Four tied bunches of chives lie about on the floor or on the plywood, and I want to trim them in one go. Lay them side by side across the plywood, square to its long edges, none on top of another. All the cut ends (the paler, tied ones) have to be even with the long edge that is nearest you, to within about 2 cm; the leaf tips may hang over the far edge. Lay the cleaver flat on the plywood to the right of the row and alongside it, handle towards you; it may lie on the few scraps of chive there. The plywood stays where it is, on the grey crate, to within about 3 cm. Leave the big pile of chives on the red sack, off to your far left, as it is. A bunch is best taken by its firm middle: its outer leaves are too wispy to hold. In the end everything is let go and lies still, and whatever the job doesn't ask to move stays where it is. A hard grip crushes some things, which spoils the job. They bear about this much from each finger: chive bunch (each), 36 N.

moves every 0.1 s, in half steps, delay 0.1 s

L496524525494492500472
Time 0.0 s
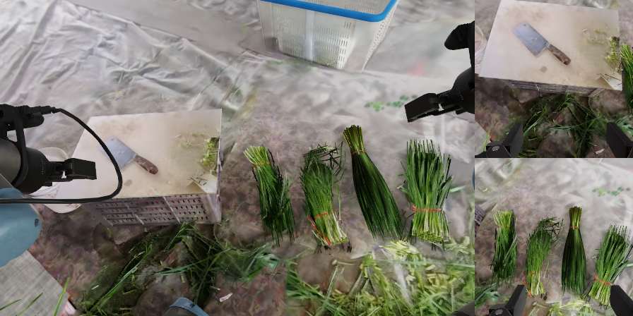C553 R577613348496588548599499510087 L398615326497589546600498510087

L492546551490484498472
L487576581485474498474
L484586593482470498489
L483596604480468496500
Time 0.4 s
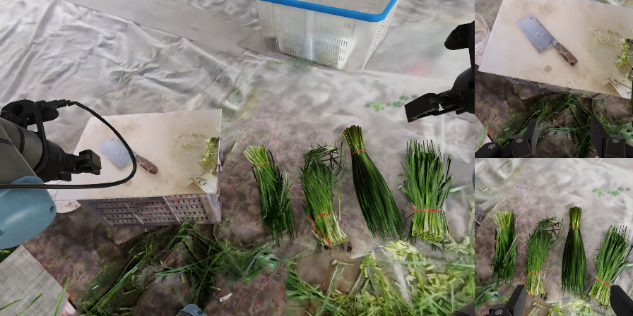C553 R577613348496588548599499510087 L397621334494591541598498518059

L483594604479468495500
L483592604481468493500
L483592604481468493500
L483594604482468492500
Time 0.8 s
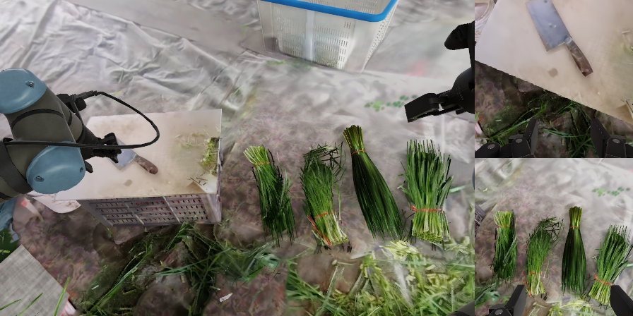C553 R577613348496588548599499510087 L393641354490596525591499541059

L483592604482468492500
L483592604484468491500
L483592604482468489500
L484594603484468488500
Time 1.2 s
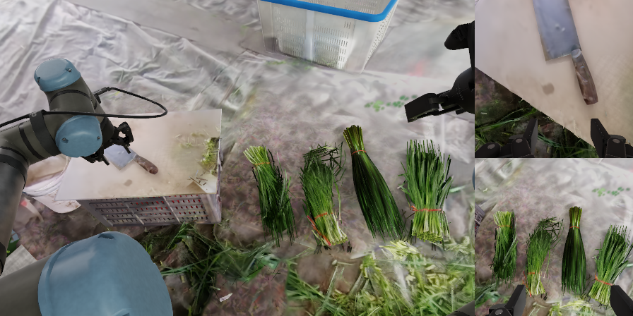C553 R577613348496588548599499510087 L390658373492599512581499558059

L484594603484468488500
L488582591486472488500
L490572579488476489500
L496540544495488494500
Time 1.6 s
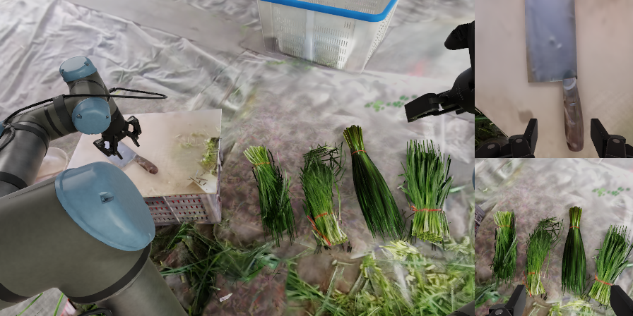C553 R577613348496588548599499510087 L387674391498600501568500573059

L499518520
hold
hold
hold
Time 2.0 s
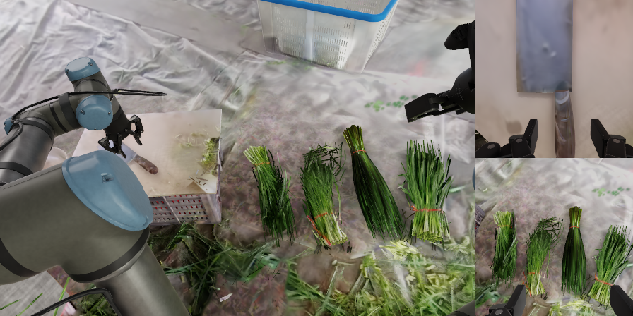C553 R577613348496588548599499510087 L387678395500600500566500575059

L500522503500498500500
L500548506
L501564504
L500560503
L500550500
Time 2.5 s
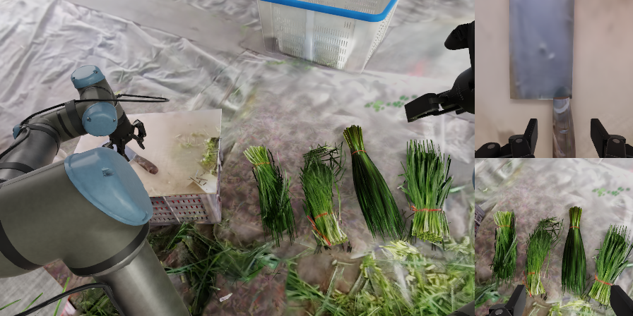C553 R577613348496588548599499510087 L387685395500600500565500576059

L500546500
L501528499
L501514499
hold
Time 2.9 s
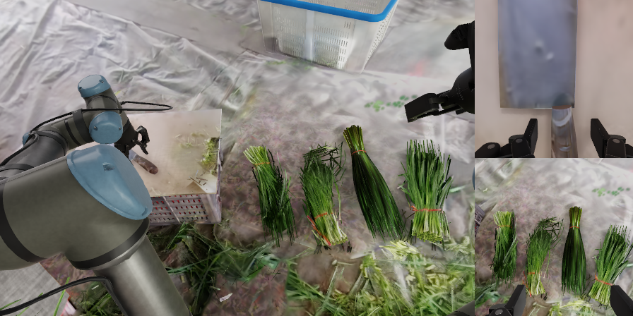C553 R577613348496588548599499510087 L387692396500600500565500576059

hold
L500502500500498500460
L500500500500498500460
L500500500500500500460
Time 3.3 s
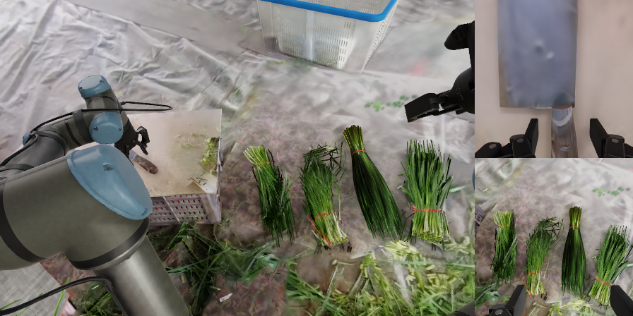C553 R577613348496588548599499510087 L387692395500600500565500576050

L500498500500500500460
L500498500500500500473
L500498500500500500478
L500498500500500500478
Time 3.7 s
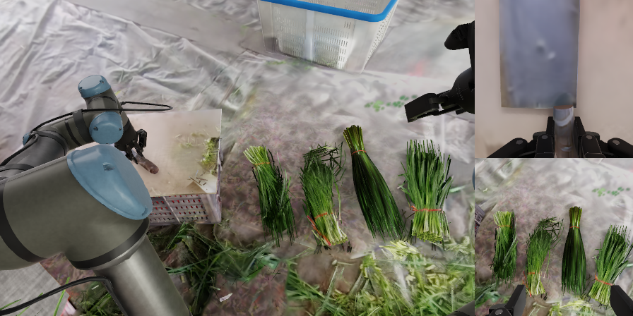C553 R577613348496588548599499510087 L387692395500600500564500576022

L500498500500500500478
L500476500500502500490
L500454500500506500490
L516418499500520500490
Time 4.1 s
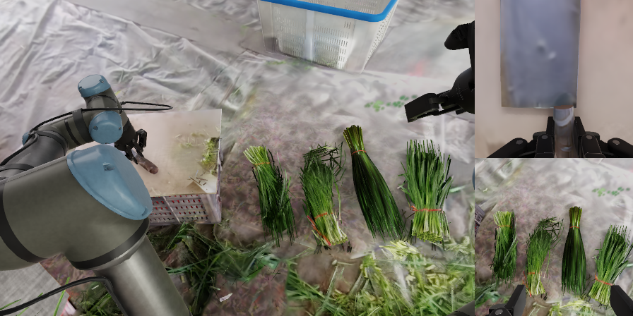C553 R577613348496588548599499510087 L387690395500600499565501576022

L534400499501530499490
L577418493501540499490
L605450492503542500490
L631484487501544501490
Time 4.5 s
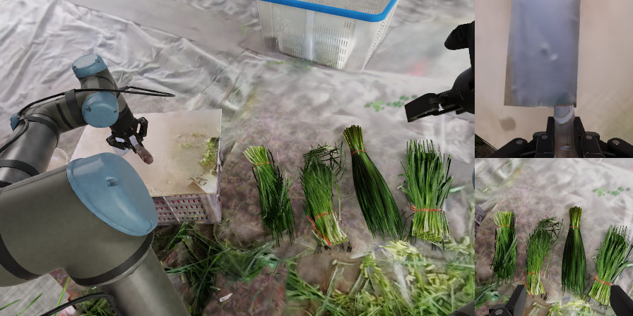C553 R577613348496588548599499510087 L395676394501600499578500562022

L630492489501544501490
L630496486500542500490
L628496487500542500490
L631496487500542500490
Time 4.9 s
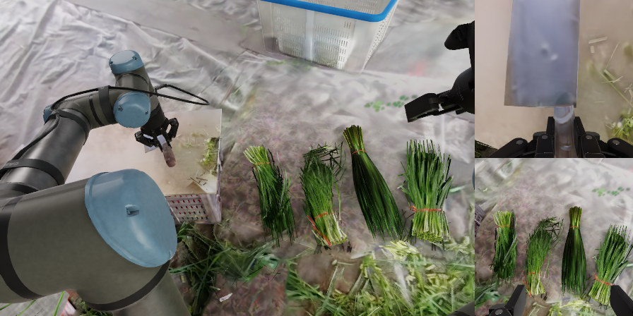C553 R577613348496588548599499510087 L419675392500600499592500538022

L631498487500544500490
L621510488500542500490
L610526488500540500490
L567544494501532501490
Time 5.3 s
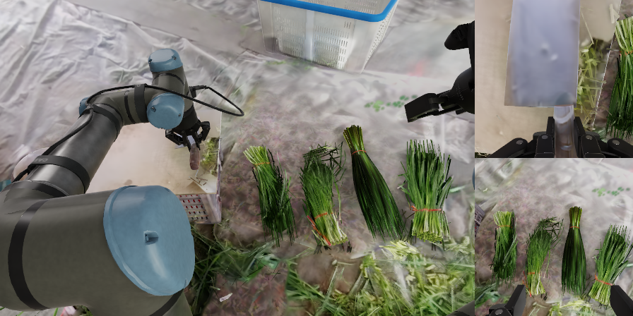C553 R577613348496588548599499510087 L442676390500600499599500512022

L533554498501524501490
L503536500500512500490
L503516500
hold
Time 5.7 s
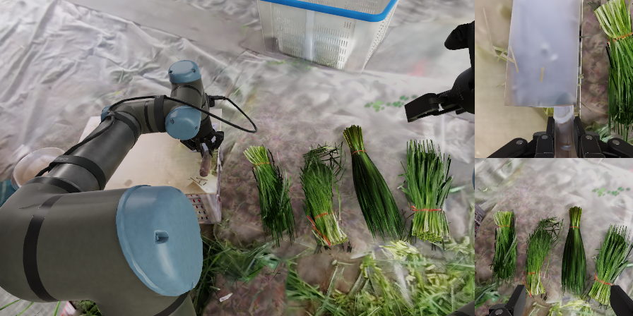C553 R577613348496588548599499510087 L449684389500600499600500498022

L497500503
L497498503
L497498503
hold
hold
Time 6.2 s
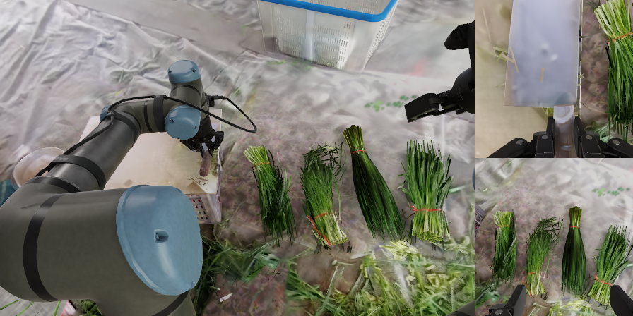C553 R577613348496588548599499510087 L449683389500600499600500498022

hold
L500514500
L500526500
L500536500
L500536497
L500536497
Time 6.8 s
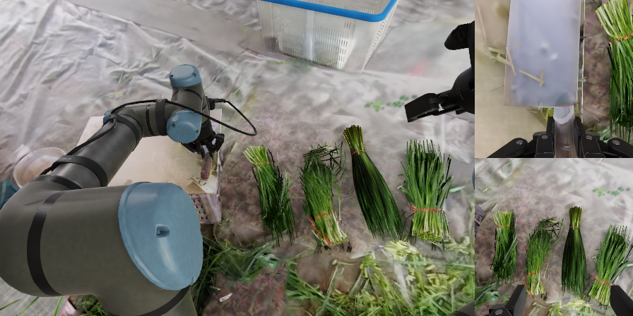C553 R577613348496588548599499510087 L449687390500600499600500498022

L500534497
L500522497
L500510497
L500504497
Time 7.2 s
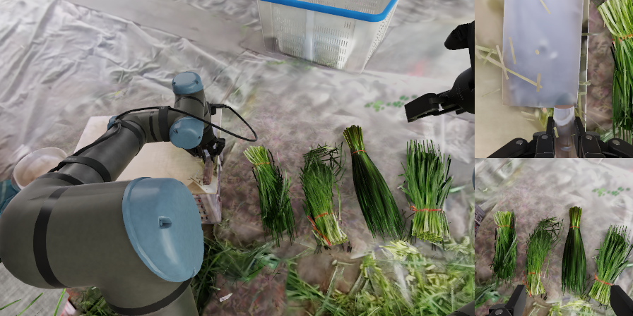C553 R577613348496588548599499510087 L449692390500600499600500498022

hold
hold
L500502497500500500528
L500500497500500500528
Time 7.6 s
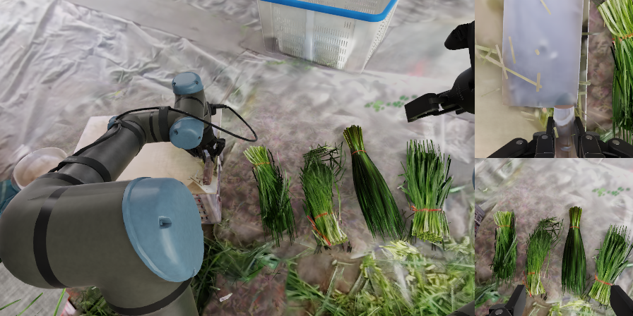C553 R577613348496588548599499510087 L449692389500600499600500498022

L500500500500500500528
L500496500500500500519
L500496500500500500507
hold
